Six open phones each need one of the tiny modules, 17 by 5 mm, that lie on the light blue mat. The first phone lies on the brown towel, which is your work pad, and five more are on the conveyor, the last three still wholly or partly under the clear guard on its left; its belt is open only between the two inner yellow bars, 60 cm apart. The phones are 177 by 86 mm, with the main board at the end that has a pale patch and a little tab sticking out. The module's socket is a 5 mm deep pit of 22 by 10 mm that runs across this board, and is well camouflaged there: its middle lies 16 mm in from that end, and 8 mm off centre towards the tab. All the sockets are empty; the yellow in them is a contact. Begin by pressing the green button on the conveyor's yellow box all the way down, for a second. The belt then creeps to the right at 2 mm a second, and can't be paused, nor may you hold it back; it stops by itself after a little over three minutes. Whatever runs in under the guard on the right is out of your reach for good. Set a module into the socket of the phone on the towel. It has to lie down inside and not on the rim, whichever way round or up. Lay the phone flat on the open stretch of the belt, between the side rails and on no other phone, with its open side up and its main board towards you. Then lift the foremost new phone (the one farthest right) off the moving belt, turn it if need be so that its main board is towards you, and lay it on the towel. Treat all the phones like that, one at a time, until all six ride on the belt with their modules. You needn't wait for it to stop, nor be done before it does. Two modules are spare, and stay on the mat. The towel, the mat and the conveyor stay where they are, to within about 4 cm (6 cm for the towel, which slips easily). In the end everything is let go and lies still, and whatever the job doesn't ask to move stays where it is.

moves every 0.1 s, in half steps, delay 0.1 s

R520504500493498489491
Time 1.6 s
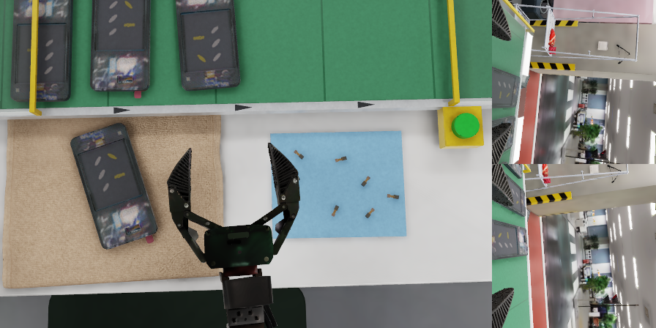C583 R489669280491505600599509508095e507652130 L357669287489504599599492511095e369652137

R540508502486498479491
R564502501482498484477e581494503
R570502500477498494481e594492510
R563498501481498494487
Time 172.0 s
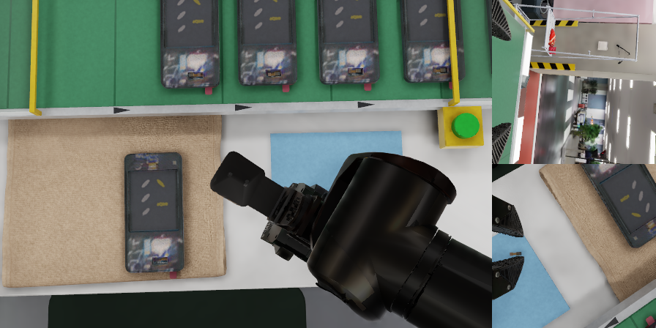C583 R506702253482598511551500586026e568595205 L357669287489504599599492511094e369652137

R514508500498492496500
R514508502500492496500
R514508500498492498500
R510506499
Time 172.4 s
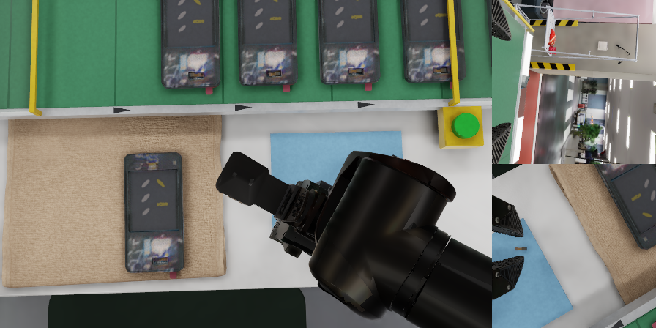C583 R509704253484598508546500589026e568595206 L357669287489504599599492511094e369652137

R508502501
R504500502
hold
hold
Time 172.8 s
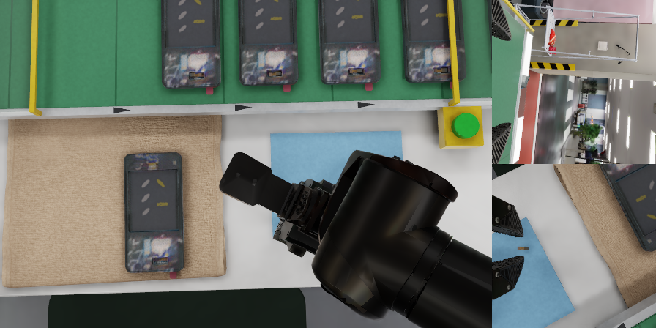C583 R509704253484598507545501590026e568595206 L357669287489504599599492511094e369652137

hold
R502508502500502498492
R502514502500504498492
R498510500500502500494
R498510500500500500493
R498512502500502500495
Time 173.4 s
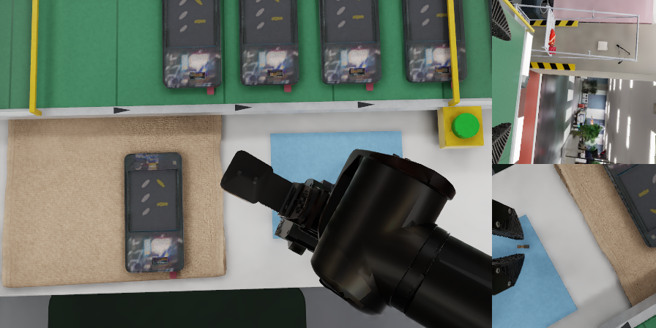C583 R510706254485599508546500589019e567595206 L357669287489504599599492511094e369652137

R498514500
R498512498
R498510500
R500506500500500500485
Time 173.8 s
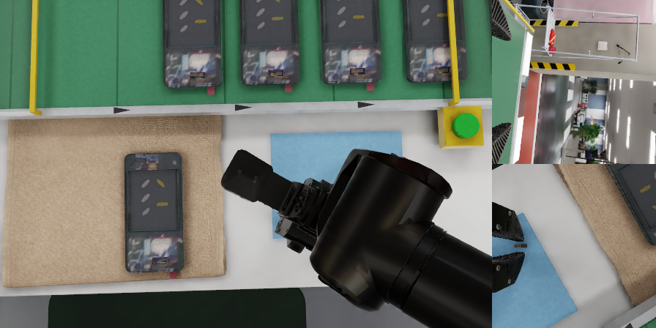C583 R510708254485598508547500588015e567596206 L357669287489504599599492511094e369652137

R500504498500500500485
R500502498500500500490
hold
hold
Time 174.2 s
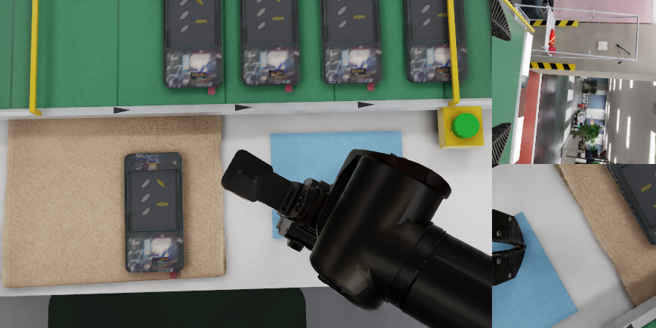C583 R510709254485598508547500588004e567596206 L357669287489504599599492511094e369652137

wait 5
R487484495500496502497
R475468491502492504497
R446452484505484509497
R427448476505478511497
R422460472503476508497
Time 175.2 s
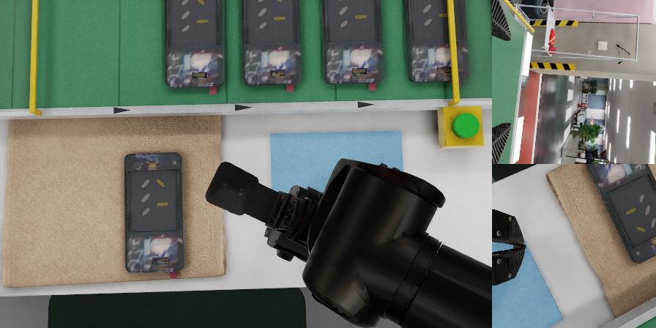C583 R503703251480598509540500592004e567595206 L357669287489504599599492511094e369652137

R429476476503478506497
R427484476501478506497
R456490485500486502497
R454494485500486500497
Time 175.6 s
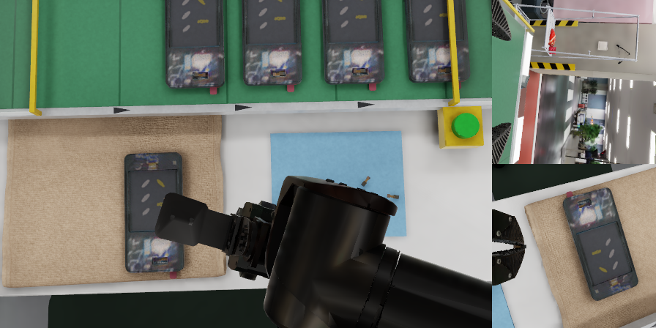C583 R489698246475597506526501597004e564595210 L357669287489504599599492511094e369652137

R441498480502482500497e469520532
R427498474500476500497e458524537
R452500481500484500497
R456502485500488498497
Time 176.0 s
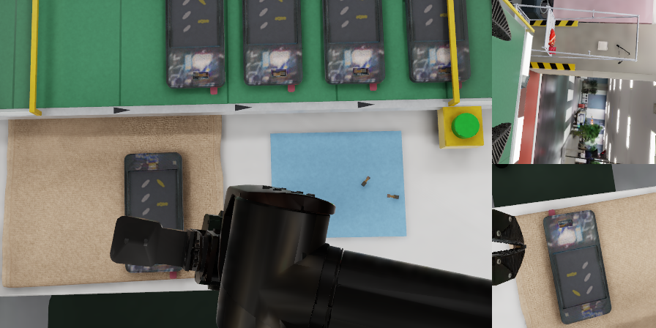C583 R478698242475597503514500599004e558598216 L357669287489504599599492511094e369652137

R456506483499486494497
R450504481500486496497
R465504490500490496497
R475504493500492496497
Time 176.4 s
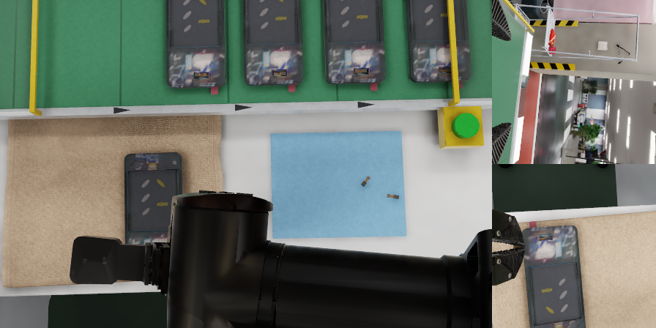C583 R469699239478597501505500600004e550600222 L357669287489504599599492511094e369652137

R479504494500494496497
R481506494500494496497
R483504496
R487504495500496498497
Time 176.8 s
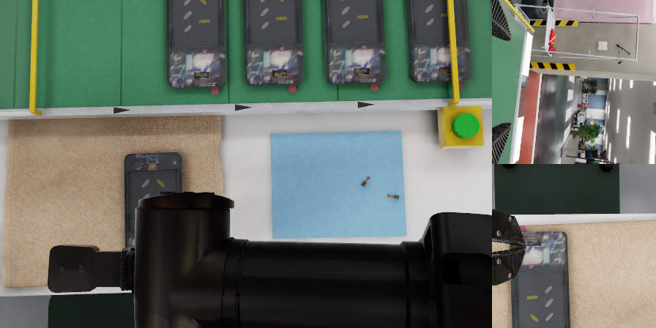C583 R465700237480598500500500600004e545601226 L357669287489504599599492511094e369652137

R487504495500496496497
R485504496500496496497
R487504495500496498497e477488515
R494502499e487486510
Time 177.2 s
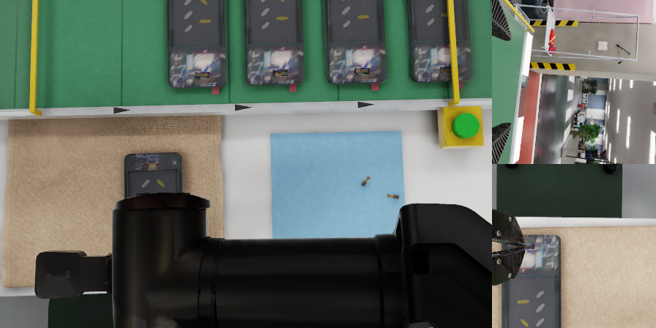C583 R463701236482598499497500600004e541602227 L357669287489504599599492511094e369652137

R500500504
R500500504
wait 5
R498504500
R498508500
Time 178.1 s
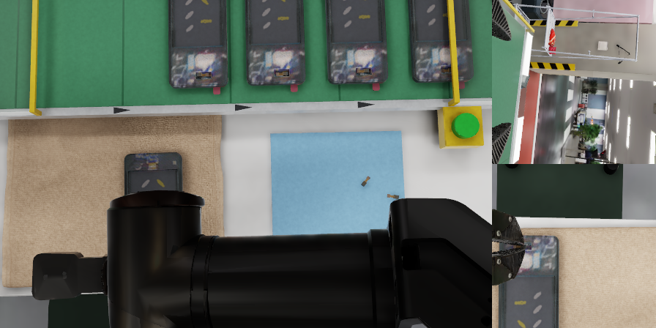C583 R462701236482598499496500600004e540600228 L357669287489504599599492511094e369652137

R498510500
R500512498
R500512496
R500510496
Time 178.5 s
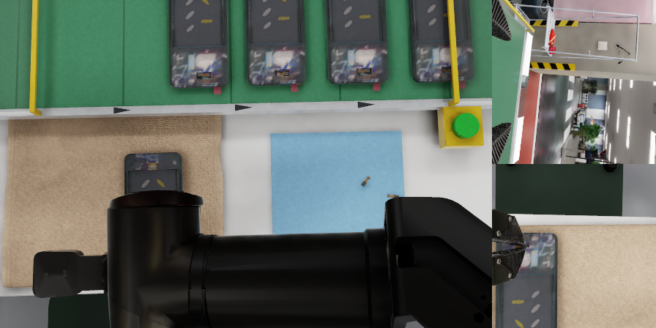C583 R462703236482598500496500600004e539601229 L357669287489504599599492511094e369652137

R500504498
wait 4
R502502496
R501502494
R502500496
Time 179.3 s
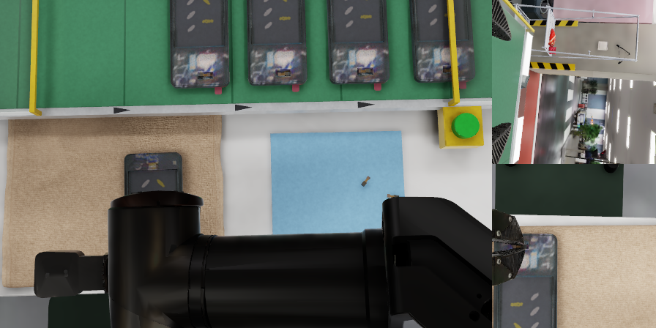C583 R462704236482598499496500600004e539602229 L357669287489504599599492511094e369652137

hold
R502500498500500500514
R502500498500500500508
R502500500500500500505
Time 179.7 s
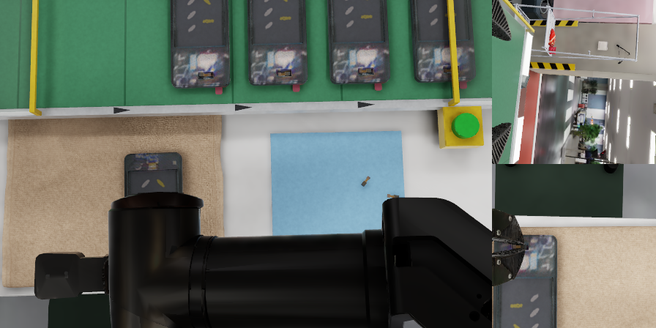C583 R462704236482598499496500600008e539602228 L357669287489504599599492511094e369652137

R500500500
hold
hold
R500494500500502500500
R500488500500504502500
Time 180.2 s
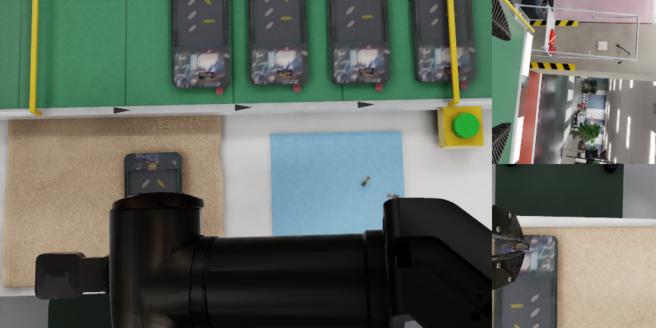C583 R462704236483598499497500600011e540602228 L357669287489504599599492511094e369652137

R496484504501510510513
R497482506500514514513
R497484506500520518526
R493486511502526522520
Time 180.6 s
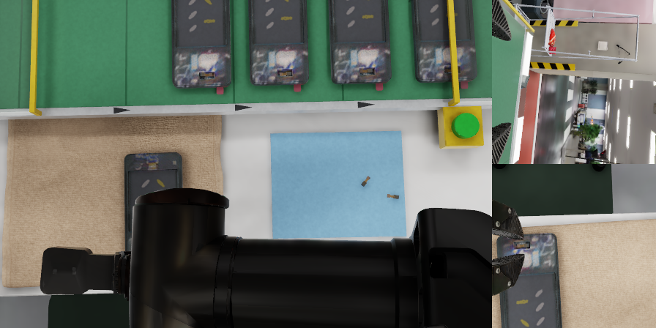C583 R462701237475597501505500600023e545602225 L357669287489504599599492511094e369652137

R497492506502530520526
R497494506502530516518
R494496505501532512519
R495498507501536508512
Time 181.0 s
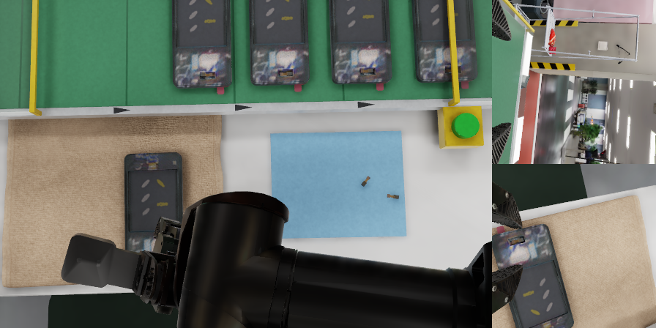C583 R461699239465593510526500597050e553606218 L357669287489504599599492511094e369652137

R496500504500536504515
R499500508500536504510
R499502508500538504514
R499502508500538502510
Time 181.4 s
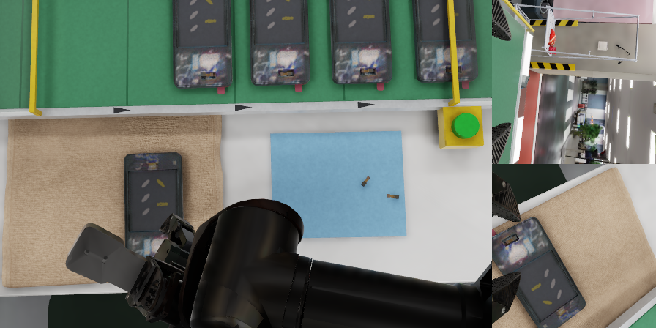C583 R460699240466592520551500586065e555610214 L357669287489504599599492511094e369652137

R499502506500538502514
R497502506502538504510
R496502502502536504513
R498502500500536502510
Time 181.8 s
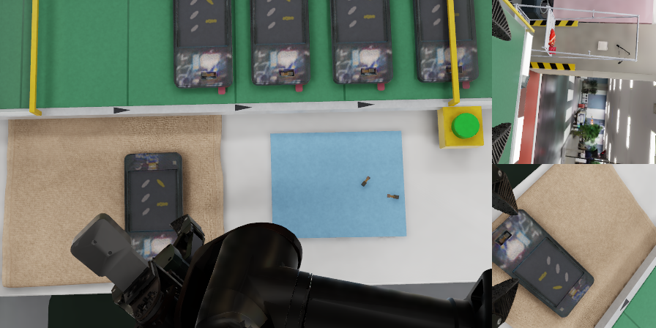C583 R460699242472591531573499568080e556615211 L357669287489504599599492511094e369652137

R496502502500536502511
R492504503500536504508
R494506503500536502506e486542481
R494508501500536502500e480544482
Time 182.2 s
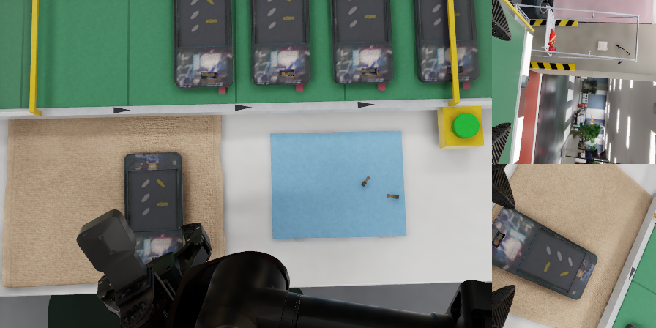C583 R461699244480590539589499546091e554621208 L357669287489504599599492511094e369652137

R492510503500536502500
R497512506500536500500
R495512507498536502500
R496512504498534502500
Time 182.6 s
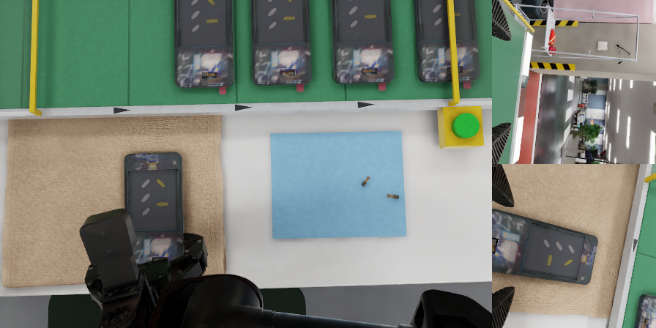C583 R460701245491590543598500521093e549629205 L357669287489504599599492511094e369652137

R496510504500526500500
R496508504500520500500
R498504504500510500500
hold
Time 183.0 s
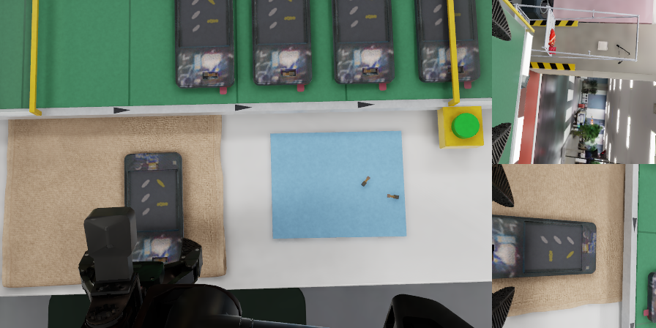C583 R460703245498590544600500504093e545634204 L357669287489504599599492511094e369652137

hold
hold
R501512508
R500522514
R502532516
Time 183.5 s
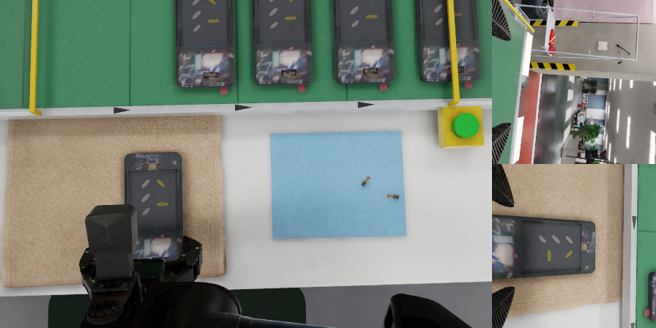C583 R460704247498590544600500504093e545634204 L357669287489504599599492511094e369652137

R500536516
R501530512
R501522508
R500512504500500500476
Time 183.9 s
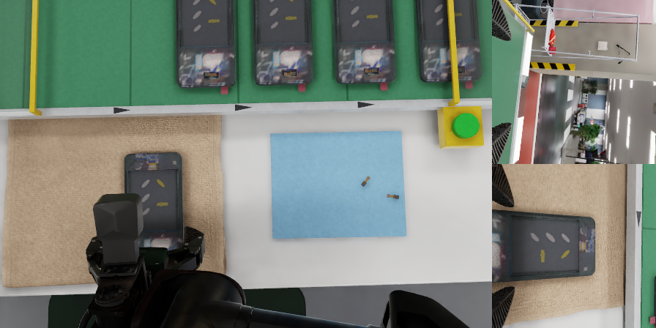C583 R460710250499590544600500503093e544635204 L357669287489504599599492511094e369652137

R498504500500500500476e499494508
R498500498500500500480e499494508
R498500500500500500485
R498500500500500500485
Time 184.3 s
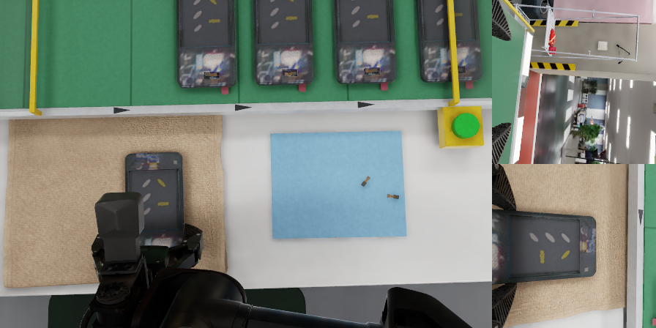C583 R460711250499590544600500503086e543634205 L357669287489504599599492511094e369652137

R498500498500500500485
R500478500
R500456500
R496432517
R495422529
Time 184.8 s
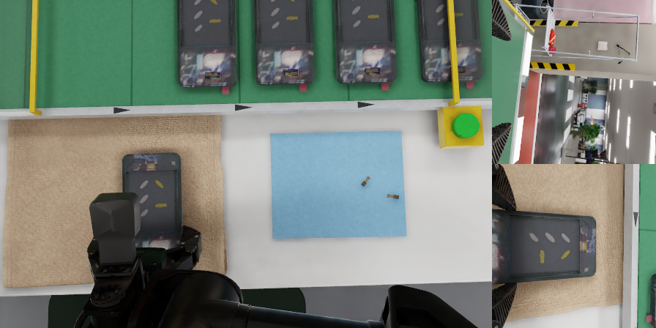C583 R460706249499590543600499503086e543633206 L357669287489504599599492511094e369652137

R494438553
R491460567
R495476559
R493486561e488468536
